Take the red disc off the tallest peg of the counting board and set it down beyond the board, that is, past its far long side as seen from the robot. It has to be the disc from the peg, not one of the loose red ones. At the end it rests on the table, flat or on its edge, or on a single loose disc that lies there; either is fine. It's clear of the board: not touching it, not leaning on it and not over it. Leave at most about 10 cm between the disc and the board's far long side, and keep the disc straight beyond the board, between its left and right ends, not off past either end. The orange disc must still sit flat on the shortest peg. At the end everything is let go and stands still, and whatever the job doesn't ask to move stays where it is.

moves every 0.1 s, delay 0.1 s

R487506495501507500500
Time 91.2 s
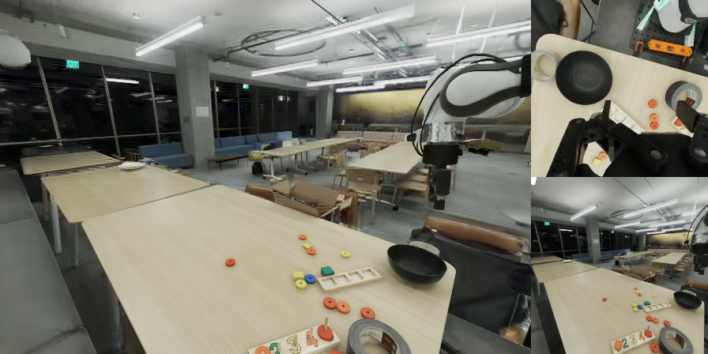C515 R615561390501599486452488413084e666486291

R474512490501514499500
R470513488501516499500
R464516485502519499500
R461517485502522499500
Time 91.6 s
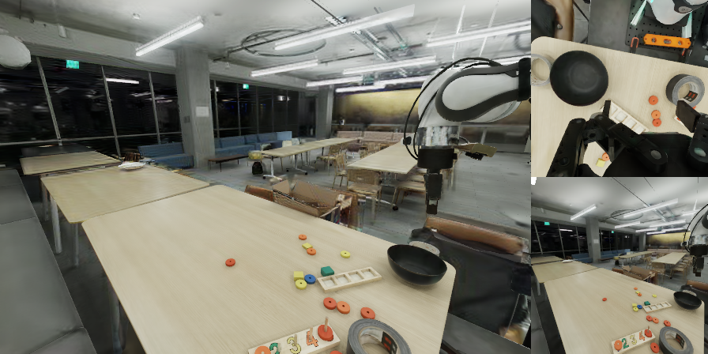C515 R609563387502599486443489419084e665486291

R466516487502520500500
R465517486502521500500
R464518486502523500500
R468516488502521500500
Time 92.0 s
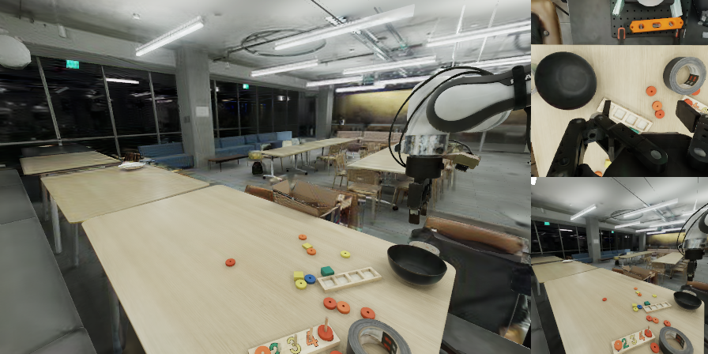C515 R597569382500599488427492432084e663486290

R467518487502521499500
R465519487502523499500
R469517489501521500500
R467519488501521500500
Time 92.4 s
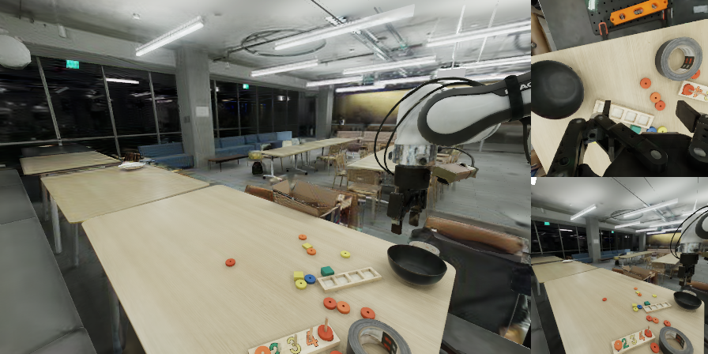C515 R588573378499600490416494446084e660485290

R465520488501523500500
R469518489501521499500
R467520488501521499500
R465521488502523499500
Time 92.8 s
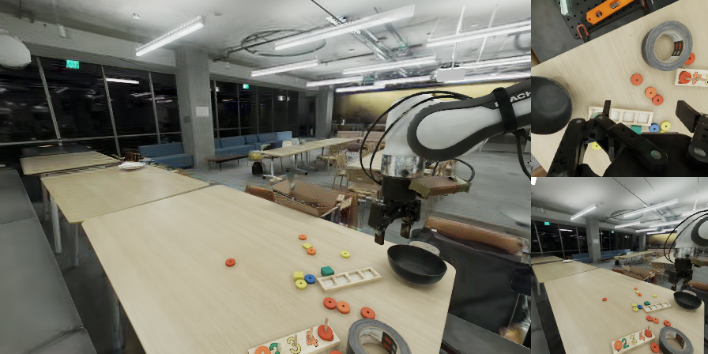C515 R578578374498600492407496463084e657483290

R468519489501520499500
R467521488501521499500
R465522487501523499500
R469520489501521500500
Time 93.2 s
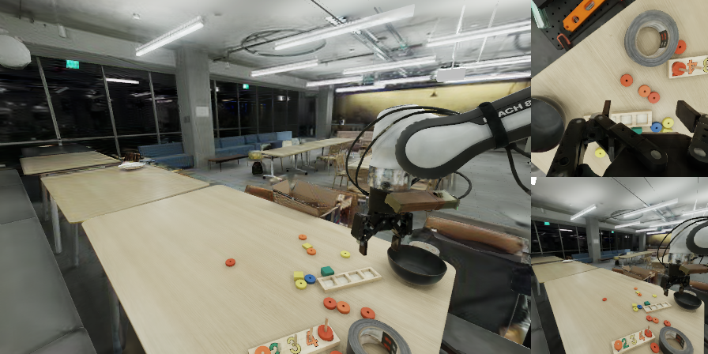C515 R567585370499600494401498484084e651481293

R467523488501521500500
R466524488501523500500
R470522489500520500500
R468524488500521499500
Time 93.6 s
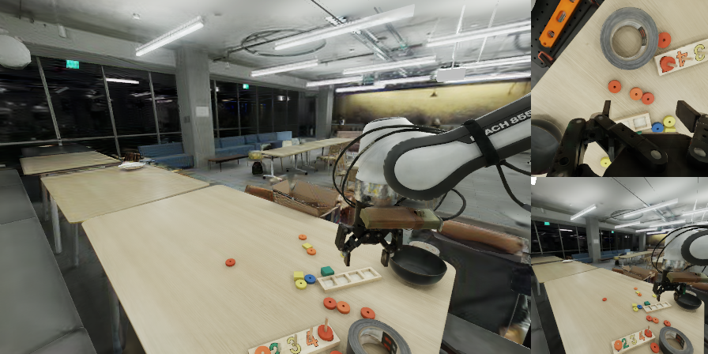C515 R559590366498600497400498502084e646480295

R466526489500523499500
R469522491500521499500
R467524491500521499500
R467524492500521500500
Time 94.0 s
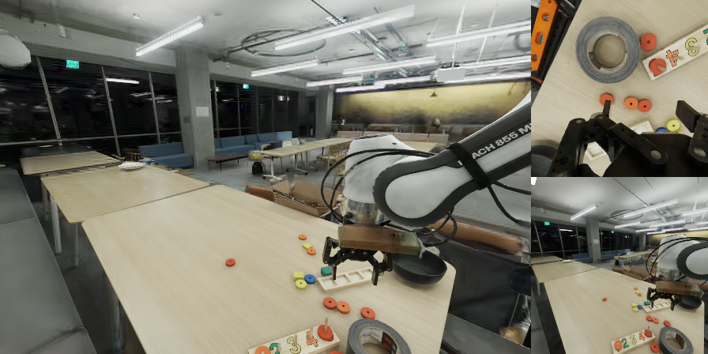C515 R551598362499600499402499521084e639478299

R468523493500520500500
R476517496499515500500
R480515499499512499500
R483512501500510499500
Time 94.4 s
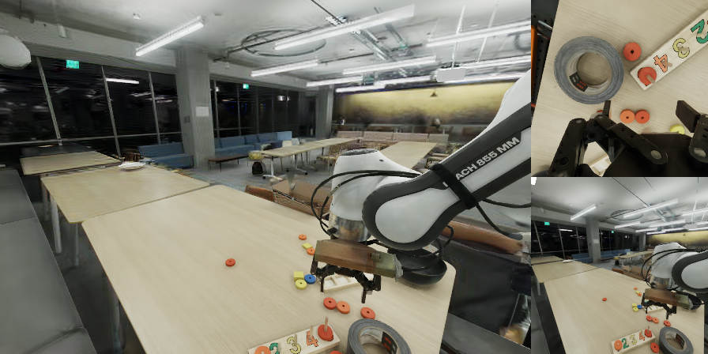C515 R544605358499600499407500538084e631478305

R484512502501509499500
R485511501501508499500
R487509501500507500500
R488508501500507500500
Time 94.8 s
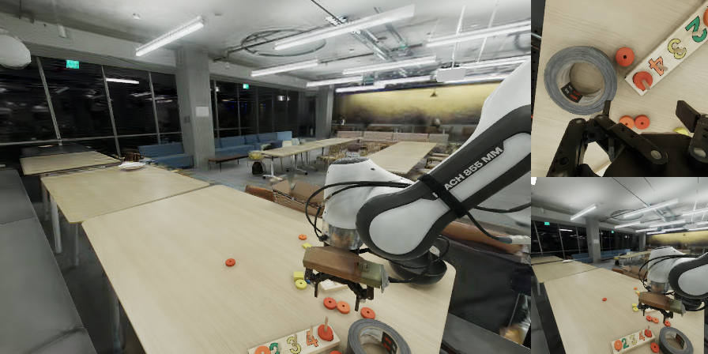C515 R540608357500600500410500544084e628478308

R489507502500506500500
R489507502501506499500
R489507501501505499500
R491504502500504500500
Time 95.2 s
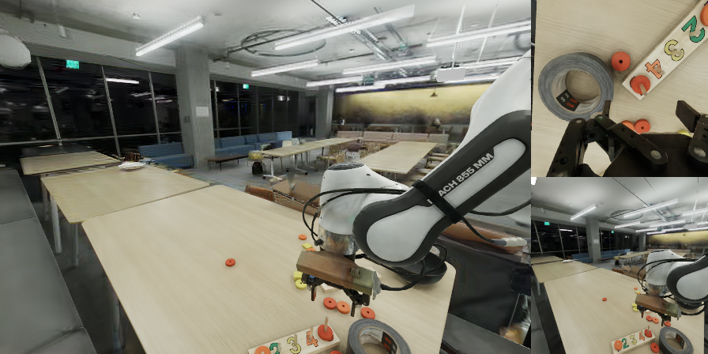C515 R539610356500600500412500548084e625478311

R493502502500503500500
R495500504
R495499504
R496499504
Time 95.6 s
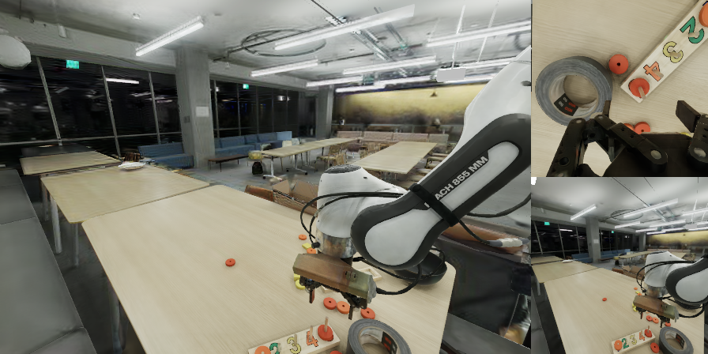C515 R538611356500600500413500549084e624478312

R496499503
R497499503
R498500502
hold
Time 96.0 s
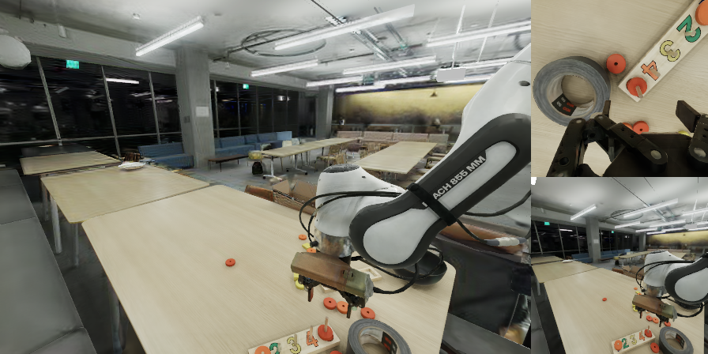C515 R537611357500600500414500551084e624478312

hold
hold
hold
hold
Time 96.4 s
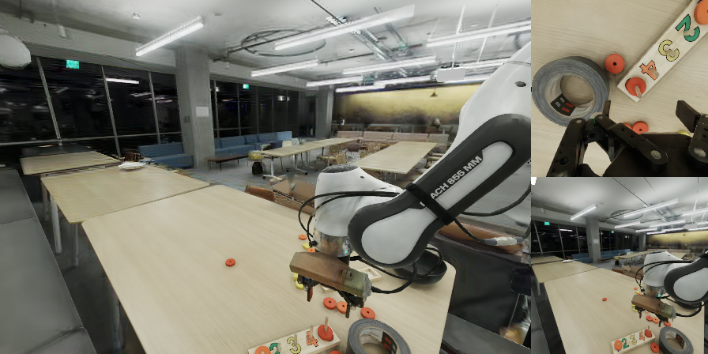C515 R537611357500600500414500551084e623478313

hold
R499513500500501500469
R498524500500501500469
R498526500500501500472
R499530499499501500481
